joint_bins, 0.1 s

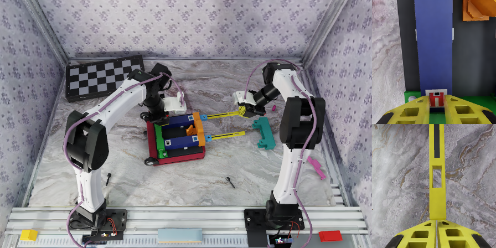R joints -2 123 99 -74 -34 -103, 387 -223 81, -9 55 -83, 99 16 0, 0. L joints -31 111 97 -67 11 50, 335 78 123, 4 -23 -97, -99 -16 0, 11. Camera -170 -2 953, 50 0 -86, 0 -100 0

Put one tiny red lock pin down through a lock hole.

128 128 128 128 128 128 0 128 128 128 128 128 128 0
